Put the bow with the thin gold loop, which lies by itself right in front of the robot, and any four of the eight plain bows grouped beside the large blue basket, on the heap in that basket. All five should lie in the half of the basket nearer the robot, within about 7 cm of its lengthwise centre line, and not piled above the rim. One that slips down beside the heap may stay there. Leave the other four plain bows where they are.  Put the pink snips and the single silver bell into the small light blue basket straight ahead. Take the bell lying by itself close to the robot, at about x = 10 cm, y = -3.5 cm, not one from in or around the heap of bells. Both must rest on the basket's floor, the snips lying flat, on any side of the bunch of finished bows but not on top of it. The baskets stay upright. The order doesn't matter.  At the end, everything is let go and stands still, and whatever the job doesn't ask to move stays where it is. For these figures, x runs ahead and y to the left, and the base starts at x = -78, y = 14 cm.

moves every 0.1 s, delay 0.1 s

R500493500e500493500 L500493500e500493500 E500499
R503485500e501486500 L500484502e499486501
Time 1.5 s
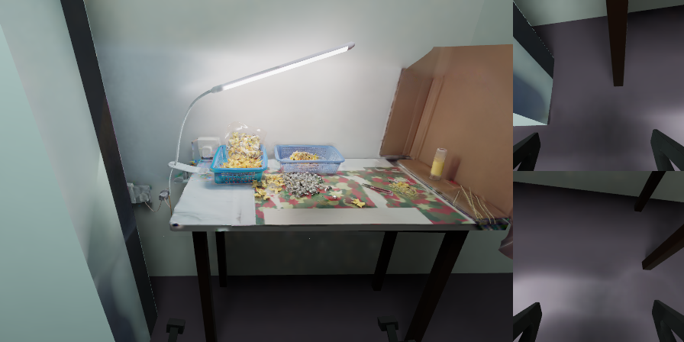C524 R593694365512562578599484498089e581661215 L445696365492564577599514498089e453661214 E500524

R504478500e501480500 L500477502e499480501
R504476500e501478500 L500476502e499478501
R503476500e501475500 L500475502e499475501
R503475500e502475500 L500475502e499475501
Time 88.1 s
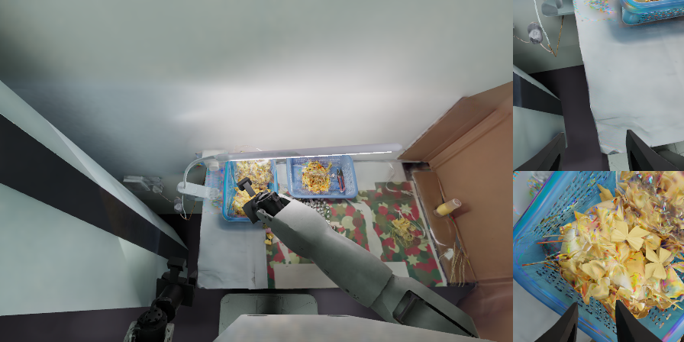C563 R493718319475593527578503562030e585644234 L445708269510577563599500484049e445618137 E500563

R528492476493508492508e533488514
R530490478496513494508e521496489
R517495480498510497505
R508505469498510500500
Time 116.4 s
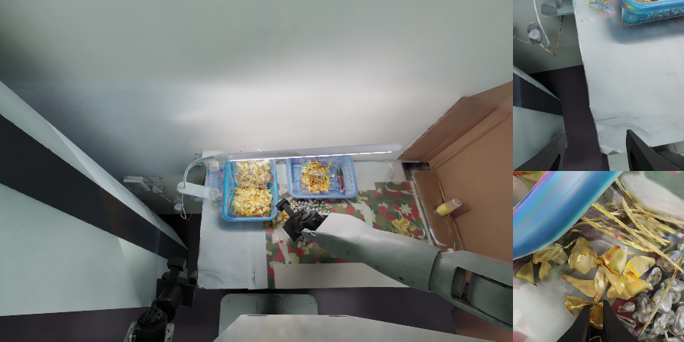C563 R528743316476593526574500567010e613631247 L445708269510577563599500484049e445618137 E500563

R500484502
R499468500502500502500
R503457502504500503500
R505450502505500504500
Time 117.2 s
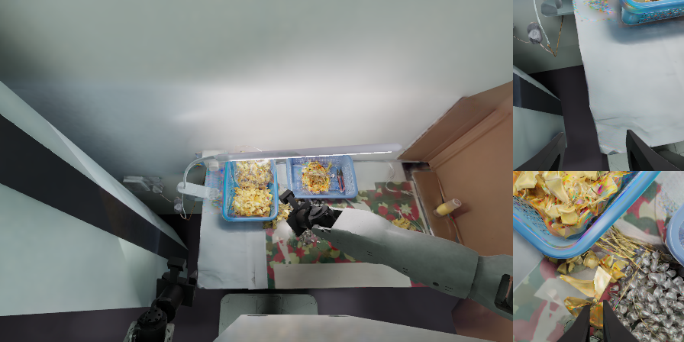C563 R529719317471590532574500567010e626625244 L445708269510577563599500484049e445618137 E500563

R500497499
R499498499
hold
hold
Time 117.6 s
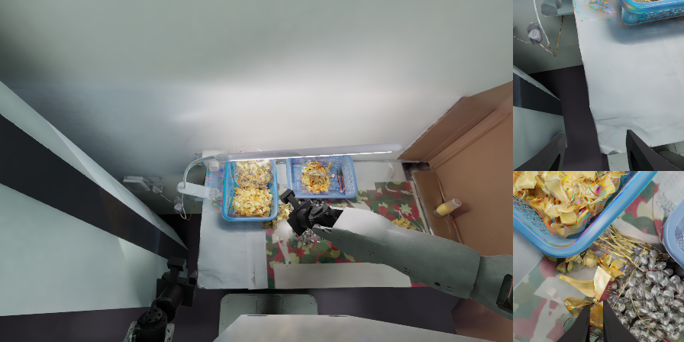C563 R528719316470590532574500568010e624625244 L445708269510577563599500484049e445618137 E500563

hold
R486498503501503501500
R471498507502506501500
R458497508501507502500
R451497505500506503500
R454497506501506503500
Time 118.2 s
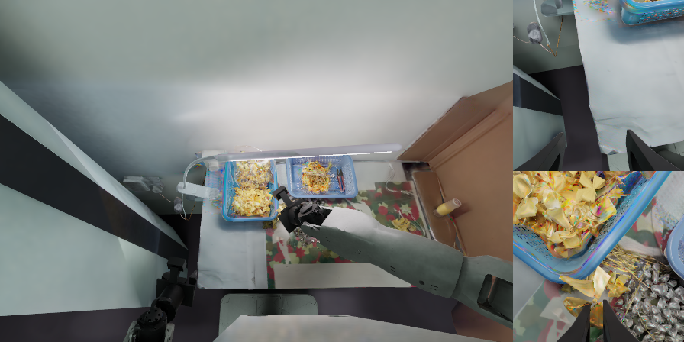C563 R517718319473589536580500561010e616630244 L445708269510577563599500484049e445618137 E500563

R460498508502507502500
R460498508501507501500
R458498508501507502500
R456497508501506503500
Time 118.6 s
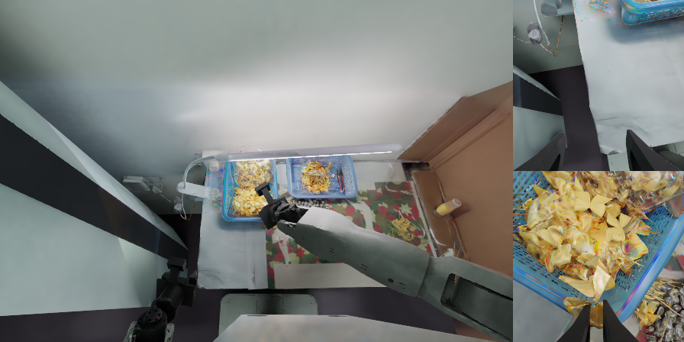C563 R505718323476588540584499554010e604636244 L445708269510577563599500484049e445618137 E500563

R457498509501506502500
R459500510501507501500
R460500510501507502500
R472498505500504502500
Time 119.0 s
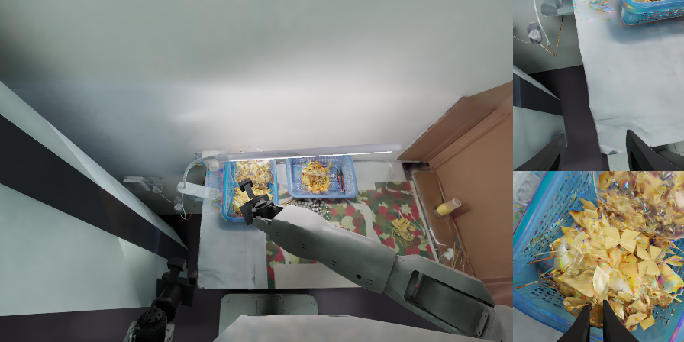C563 R489718327479587544589499545010e589640245 L445708269510577563599500484049e445618137 E500563

R484506505499502501500
R494514507498501499500
R498517510498501498500
R495510510498501499500
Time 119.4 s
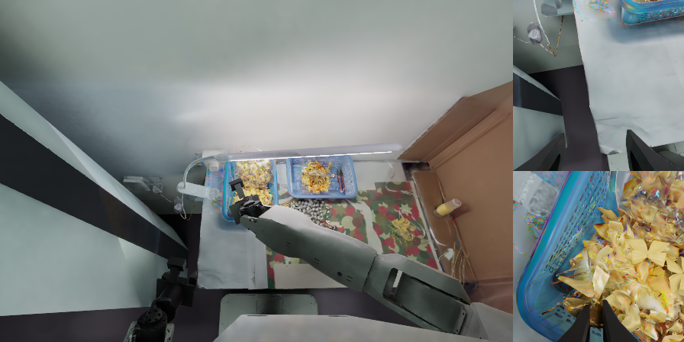C563 R485722327480588542590500543010e581641246 L445708269510577563599500484049e445618137 E500563

R492503509
R492502505
R496504503
R500506503
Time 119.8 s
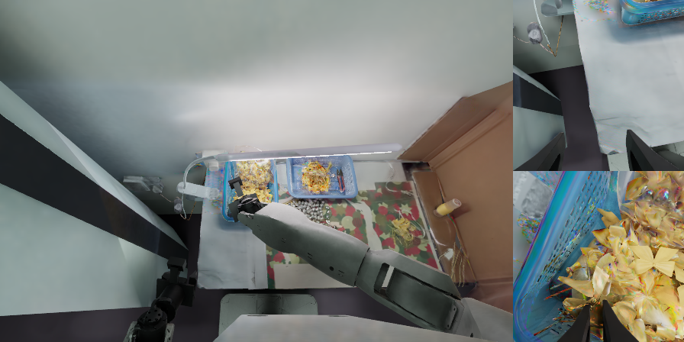C563 R483725329480589541591501542009e577641248 L445708269510577563599500484049e445618137 E500563

R500506502
R499504503
R498503503
R499502503501500500517
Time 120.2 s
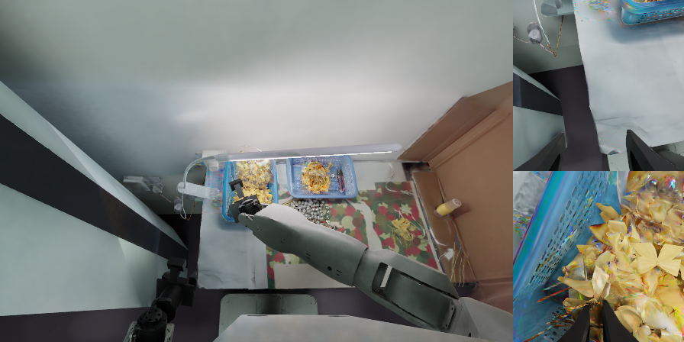C563 R484728329480589541591501542009e577641248 L445708269510577563599500484049e445618137 E500563

R499499503501500500517
R498497503501500500512
R498497503
R498497503
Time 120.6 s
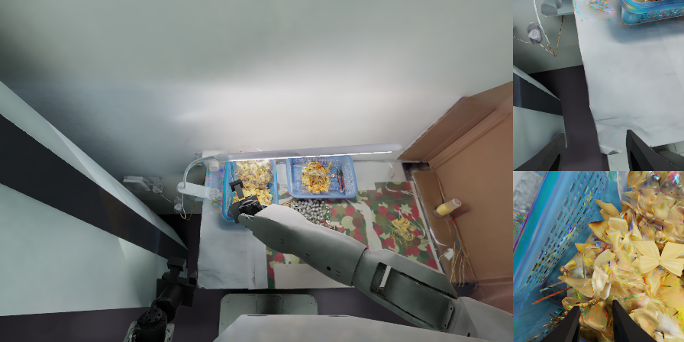C563 R484729329481589541591501542025e576641248 L445708269510577563599500484049e445618137 E500563

R499497503
R500497503
R500497502
R500498501
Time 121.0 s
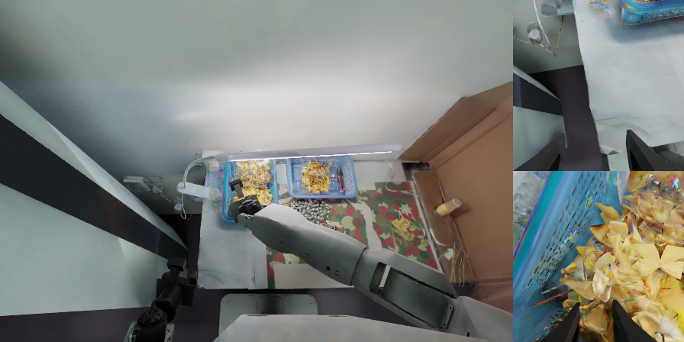C563 R483729330481589541591500542025e576641248 L445708269510577563599500484049e445618137 E500563

hold
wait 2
R502481495502499501500
R504462491504499502500
R511458479505497503535
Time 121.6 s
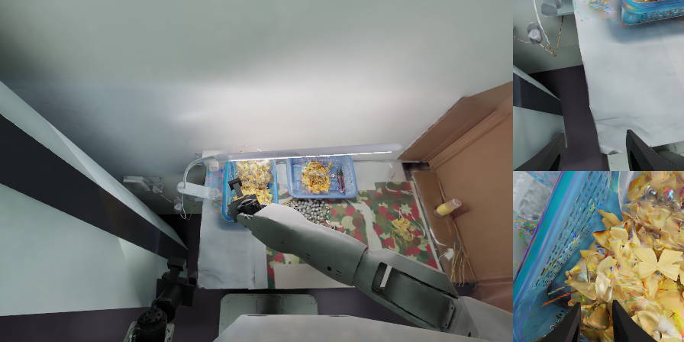C563 R482724329479588543590500543025e578641248 L445708269510577563599500484049e445618137 E500563

R524471468503496502535
R526488468501496500523
R522498475500497499500
R515499484500498499500e516499485
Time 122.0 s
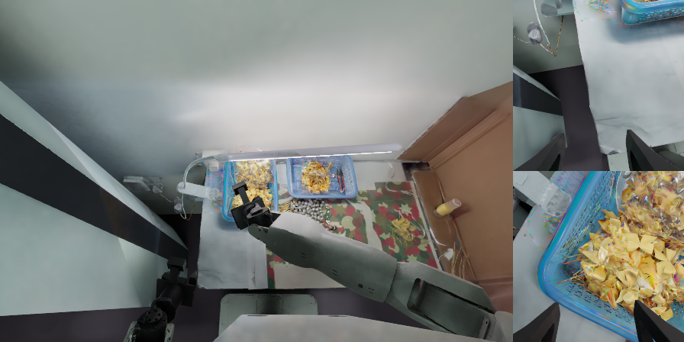C563 R488713321474585547588501547060e592641242 L445708269510577563599500484049e445618137 E500563

R507495488501498500500e510500488
R505496489
R504499488500498500500
R508500490
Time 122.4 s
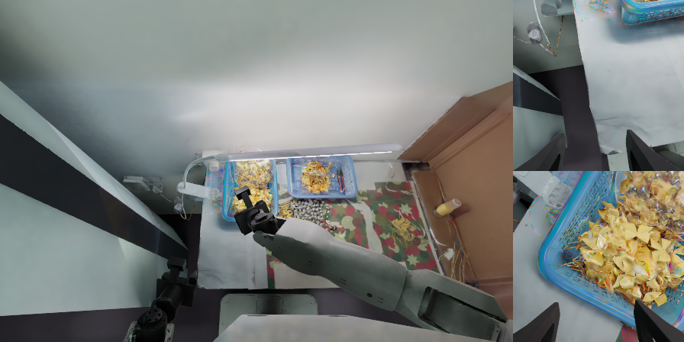C563 R490711317473584548587500549060e596641238 L445708269510577563599500484049e445618137 E500563

R508499491500498500500
R507498491
R505499493
R504501495
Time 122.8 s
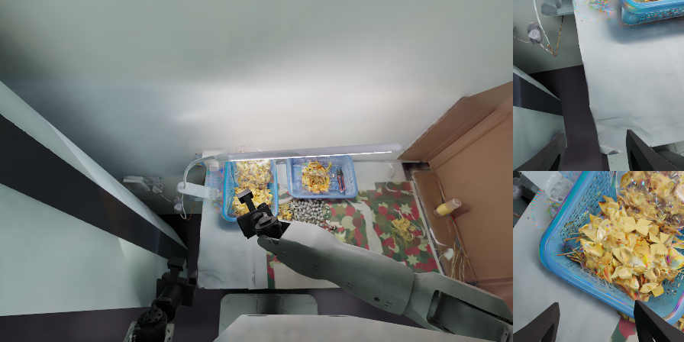C563 R492710315472583547586500550060e599640237 L445708269510577563599500484049e445618137 E500563

R502501497
R502501497
R502500498
hold
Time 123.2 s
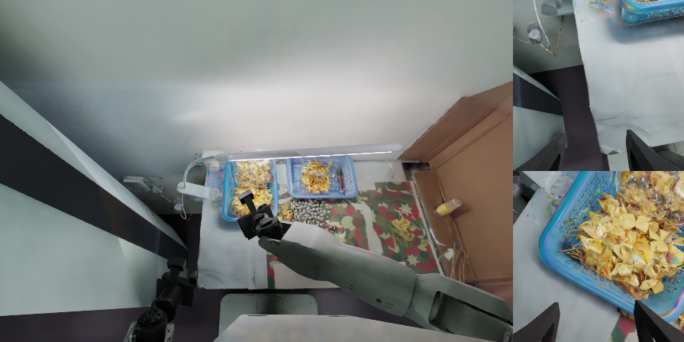C563 R492710314472584547586500551060e599640237 L445708269510577563599500484049e445618137 E500563

hold
hold
hold
hold
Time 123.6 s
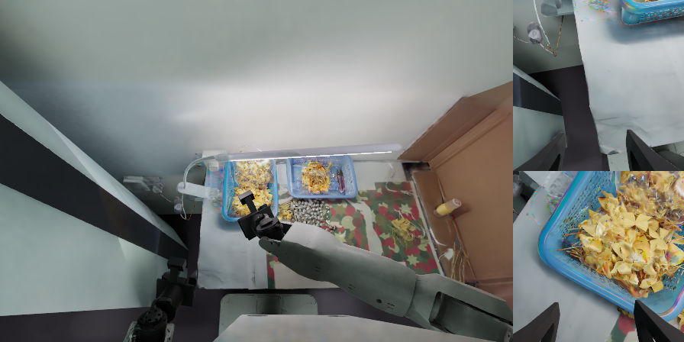C563 R492710314472584547586500551060e600640237 L445708269510577563599500484049e445618137 E500563

hold
hold
hold
hold
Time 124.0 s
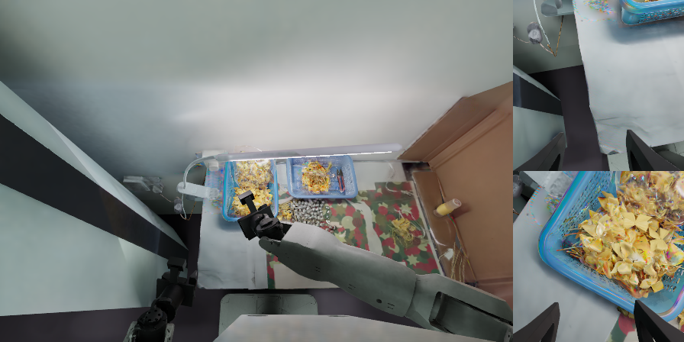C563 R492710314472584547586500551060e600640237 L445708269510577563599500484049e445618137 E500563

hold
hold
hold
hold
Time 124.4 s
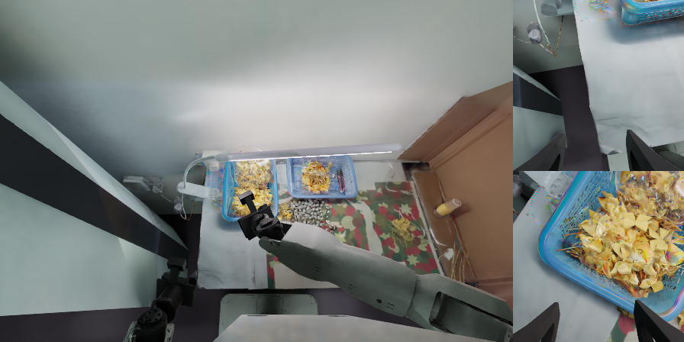C563 R492710314472584547586500551060e600640237 L445708269510577563599500484049e445618137 E500563

done
